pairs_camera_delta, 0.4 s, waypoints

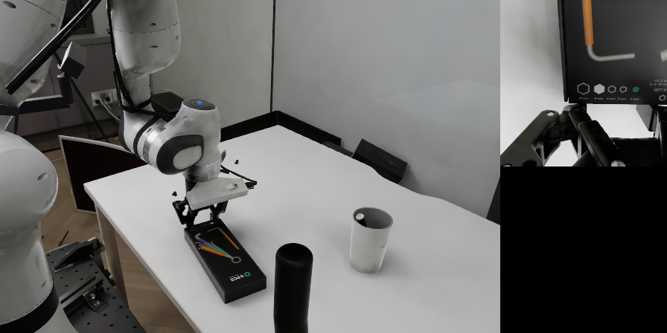R -122 153 1039, -5 83 56, -89 22 -40, 49. Camera 630, 0 -88 -47

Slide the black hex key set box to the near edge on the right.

position x=+7 y=+6 z=-11 rotation rx=-0.7 ry=-0.2 rz=-0.6 grip=+1
